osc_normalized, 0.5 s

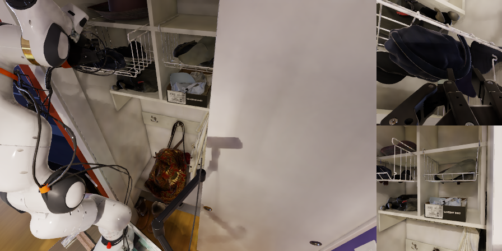R 328 271 304, 58 50 -65, -71 70 -9, 28. Camera -68 -495 575, 62 42 -66, 57 -82 0

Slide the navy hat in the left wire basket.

[0.094, 0.185, -0.221, -0.035, 0.140, -0.070, 0.99]
